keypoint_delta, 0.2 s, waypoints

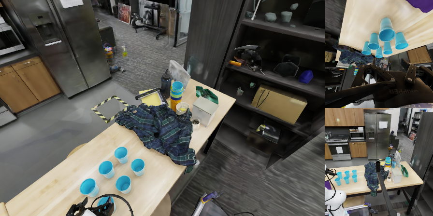R -247 694 147, -2 71 71, -100 0 -3, 88. Camera 904, 1 73 68, 100 -1 0

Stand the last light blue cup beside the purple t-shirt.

done
